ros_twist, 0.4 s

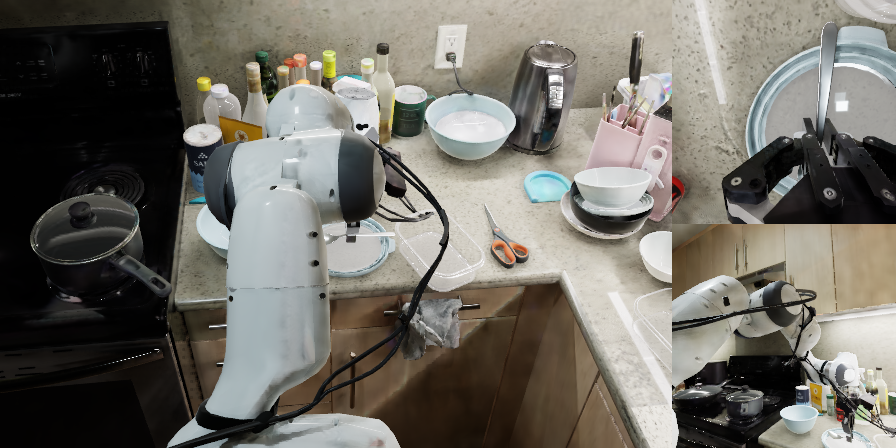R 683 -141 18, -2 2 -100, -100 5 2, 15. Camera -349 -31 979, 74 -6 -67, -8 -100 0

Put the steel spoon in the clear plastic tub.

twist: {linear: {x: 0.002, y: 0.008, z: 0.023}, angular: {x: 0.00, y: -0.01, z: 0.00}}
gripper: {position: 0.000}
